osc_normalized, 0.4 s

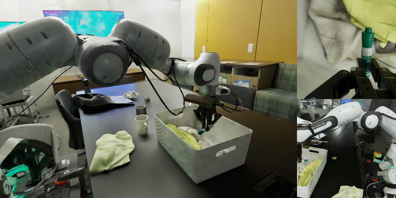R 780 111 134, -1 -1 -100, -31 95 0, 17. Camera 271 -438 517, 36 88 -30, 92 -39 -6

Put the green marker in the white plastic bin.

[-0.007, 0.002, -0.246, -0.004, 0.000, -0.002, 0.99]
